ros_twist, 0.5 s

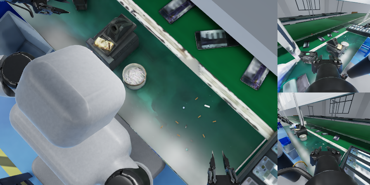R 257 -325 140, 62 63 -46, 72 -70 1, 29. L 260 376 150, 59 -50 -64, -64 -76 0, 36. Camera 5 -232 1284, 18 19 -97, 71 -70 0

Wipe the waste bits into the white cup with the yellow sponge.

right_twist: {linear: {x: -0.015, y: 0.057, z: -0.003}, angular: {x: -0.05, y: 0.05, z: 0.17}}
right_gripper: {position: 0.028}
left_twist: {linear: {x: -0.011, y: -0.036, z: 0.005}, angular: {x: 0.00, y: 0.01, z: -0.17}}
left_gripper: {position: 0.035}
